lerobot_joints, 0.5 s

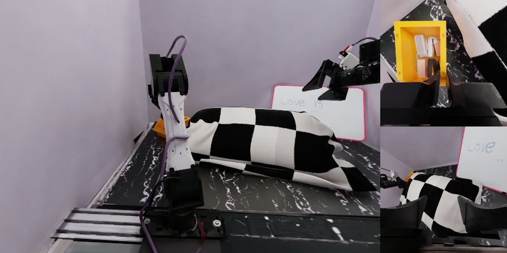R joints 13 74 61 -4 -9 23, 403 -175 273, 88 35 -31, 21 -89 -40, 86. L joints 18 125 100 -33 36 43, 513 395 75, 60 -41 -69, -57 -82 -1, 14. Camera -330 279 406, 93 5 -37, 5 -100 1
{"right_j1.pos": 12.5, "right_j2.pos": 74.5, "right_j3.pos": 60.7, "right_j4.pos": -4.2, "right_j5.pos": -9.3, "right_j6.pos": 23.5, "right_grip.pos": 100, "left_j1.pos": 17.9, "left_j2.pos": 125.1, "left_j3.pos": 99.6, "left_j4.pos": -32.5, "left_j5.pos": 35.5, "left_j6.pos": 43.3, "left_grip.pos": 16}

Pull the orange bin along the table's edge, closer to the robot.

{"right_j1.pos": 12.5, "right_j2.pos": 74.5, "right_j3.pos": 60.7, "right_j4.pos": -4.2, "right_j5.pos": -9.3, "right_j6.pos": 23.5, "right_grip.pos": 100, "left_j1.pos": 17.5, "left_j2.pos": 112.0, "left_j3.pos": 78.5, "left_j4.pos": -18.4, "left_j5.pos": 24.2, "left_j6.pos": 26.2, "left_grip.pos": 0}
